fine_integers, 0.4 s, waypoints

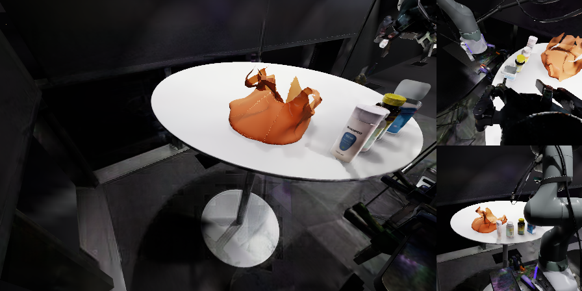R 443 -156 169, -37 61 -70, 85 52 1, 81. Camera 289 524 253, 64 -44 -62, -54 -84 4
44331,-15638,16862,-11680,-20983,-5044,8085

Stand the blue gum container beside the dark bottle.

43682,-16063,16648,-11672,-21068,-4827,8053
